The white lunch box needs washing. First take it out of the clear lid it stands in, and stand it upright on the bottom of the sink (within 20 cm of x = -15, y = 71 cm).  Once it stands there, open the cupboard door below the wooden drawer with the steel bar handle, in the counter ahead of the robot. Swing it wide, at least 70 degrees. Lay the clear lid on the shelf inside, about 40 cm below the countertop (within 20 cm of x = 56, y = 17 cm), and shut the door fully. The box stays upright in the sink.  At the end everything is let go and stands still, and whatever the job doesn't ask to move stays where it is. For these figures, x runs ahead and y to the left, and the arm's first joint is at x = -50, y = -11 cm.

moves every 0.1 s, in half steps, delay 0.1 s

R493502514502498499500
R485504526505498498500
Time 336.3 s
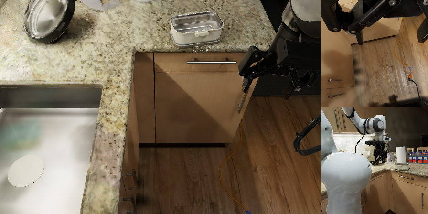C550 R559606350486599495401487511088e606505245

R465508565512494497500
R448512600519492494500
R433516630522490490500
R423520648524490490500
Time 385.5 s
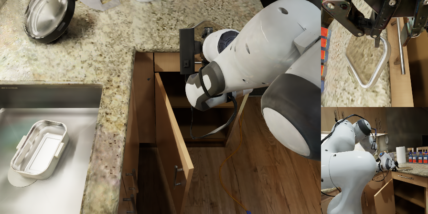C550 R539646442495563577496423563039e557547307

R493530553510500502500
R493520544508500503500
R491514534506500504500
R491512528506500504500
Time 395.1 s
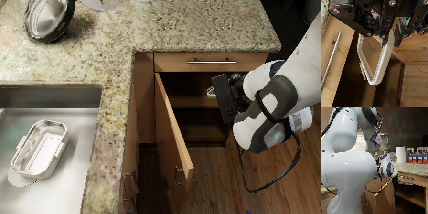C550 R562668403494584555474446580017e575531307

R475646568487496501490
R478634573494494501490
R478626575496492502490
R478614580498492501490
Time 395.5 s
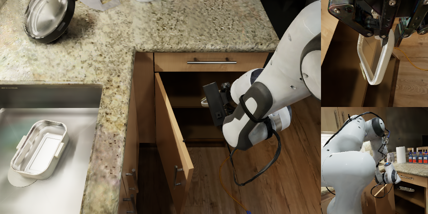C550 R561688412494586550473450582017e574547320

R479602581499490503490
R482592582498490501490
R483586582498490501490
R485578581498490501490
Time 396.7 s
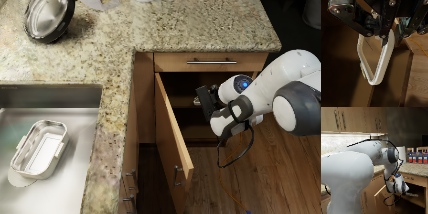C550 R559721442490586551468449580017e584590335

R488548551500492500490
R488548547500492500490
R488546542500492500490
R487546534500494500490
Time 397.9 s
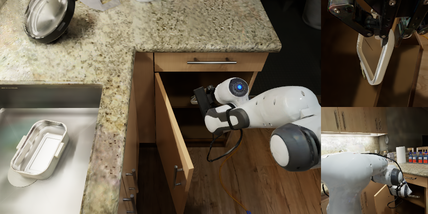C550 R558734454488584553467447578017e591619330

R496514491495496498490
R495514489495496498490
R497514488495496498490
R497514488495496498490
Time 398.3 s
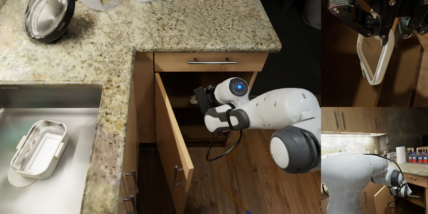C550 R558734455487584552466447578017e591620330

R497514488
R496514486
R498516486
R499514487
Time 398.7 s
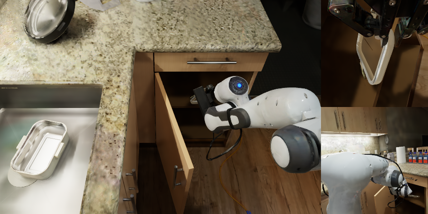C550 R558734454487585551465448578017e592620330

R500514489
R500512489
R500512489
R500512489497502499523
R500512491497502499523
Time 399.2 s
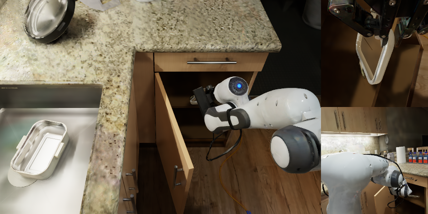C550 R558734454487585551465448578017e592621330

R502510490497502499523
R498498501503502501515
R498486510505502502506
R497476519507502501500
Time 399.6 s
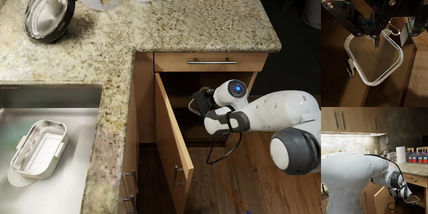C550 R558738451488587548464451579040e592621329

R497476519507502501500
R499478518
R499482513
R500486511
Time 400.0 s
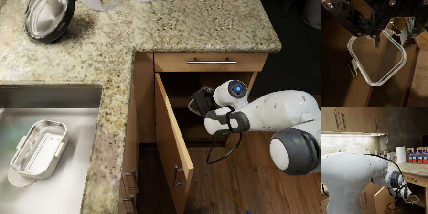C550 R558737452487586550465449578040e591621329

R501490506
R501494502
hold
hold
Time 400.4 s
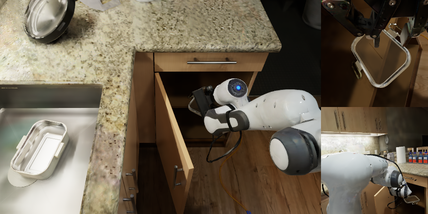C550 R558735453488585551465448578040e591621329

R500502496
R500504496
R500502496
R501502497
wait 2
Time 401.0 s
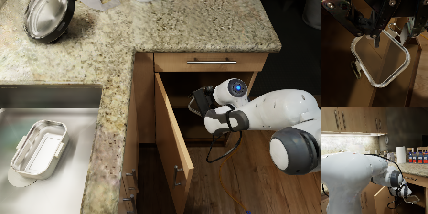C550 R558735453488585551465448578040e591621329

hold
R501498497
R503496497
R505490491
R506486489
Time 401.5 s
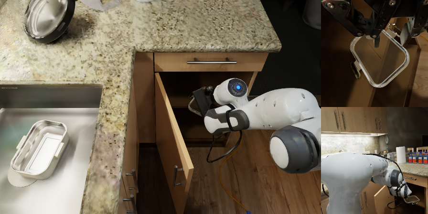C550 R558735453488585551465449578040e591619330

R508480483
R510476478500502500500
R511470471
R511466467497502499500
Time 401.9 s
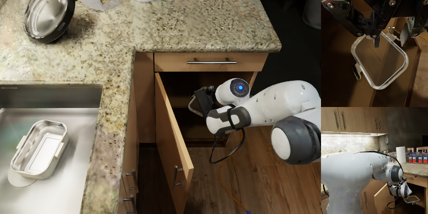C550 R560732451488585552465448578040e590612333

R512462462497502499495
R512458458497504497495
R514454452497504497494
R514452448
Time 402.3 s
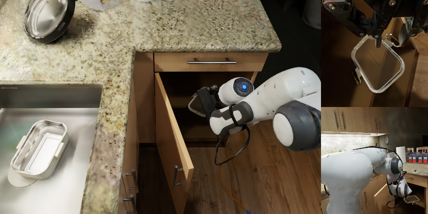C550 R562728448489585552466448578035e589602335

R513448444
R514446442497502499500
R511442436497504499495
R505440432497504499495
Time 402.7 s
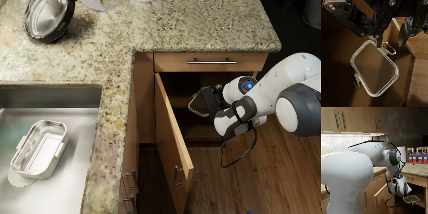C550 R565721442491585552467448579032e586590336

R496438425497500497493
R487436421496496495500
R474432411493482488493
R464428404490470483500
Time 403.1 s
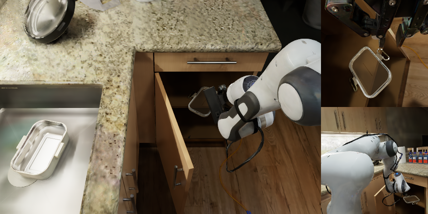C550 R566712432494586551466450580024e581575333

R444424392488456477491
R427420379485446472494
R414418365484438468489
R408414355482434464493
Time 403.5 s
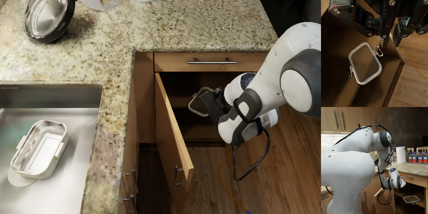C550 R560703420494588546449458575014e575561328

R402414351483432462488
R402416351482432460493
R389430352481432462494
R379442354479432468500
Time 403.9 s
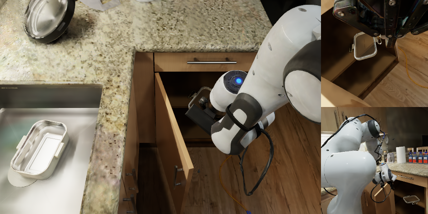C550 R544690396498593536420477555001e566544312

R370462363479434472500
R366476375481436476500
R374488394482442479500
R384496411486446482500
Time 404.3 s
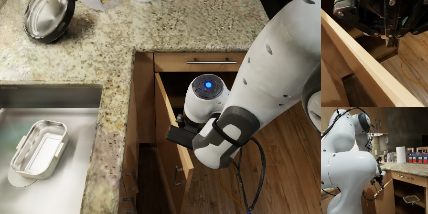C550 R527686376501596527407491535000e562536301

R406516441490458487500
R424536466493466490500
R446562491497476493500
R458586510499480494500
